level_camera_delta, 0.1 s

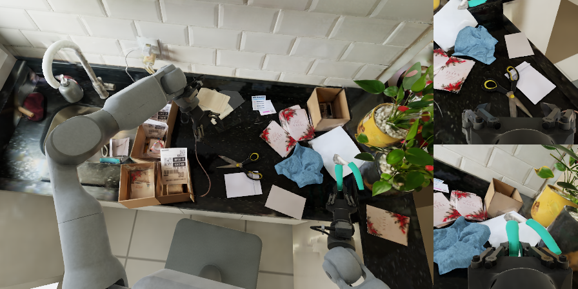R 454 878 209, 31 39 86, 90 -42 -14, 20. L 5 852 384, 56 74 -37, -54 0 -84, 88. Camera 1198, 0 92 39, 100 0 0

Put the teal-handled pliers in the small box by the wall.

R504475563497489483480 L500500500500500500501
